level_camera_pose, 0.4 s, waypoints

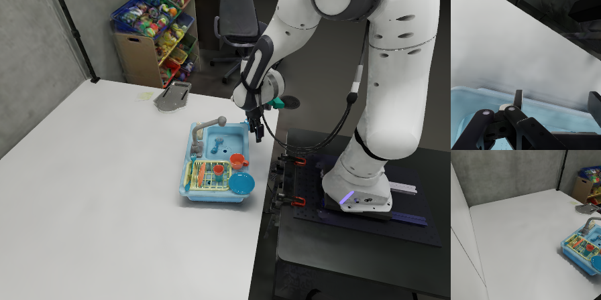R 131 777 739, 12 98 -15, 25 -17 -95, 73. Camera 908, 0 76 65, 100 0 0
R533694435512598485525483405073

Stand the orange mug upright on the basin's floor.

R522683411491599487538492408077
